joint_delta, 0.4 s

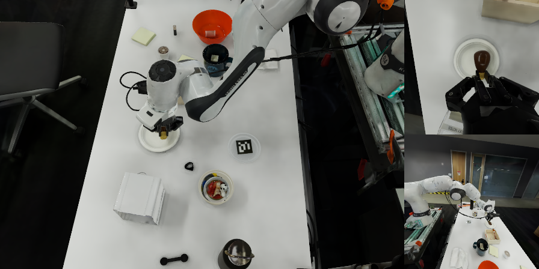R joints -5 74 18 -62 -27 139 -75, 766 90 54, 11 0 -99, -99 -6 -11, 22. Camera 659 591 1012, -3 -45 -89, -100 6 0

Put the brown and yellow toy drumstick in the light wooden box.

R363339559305539503406478
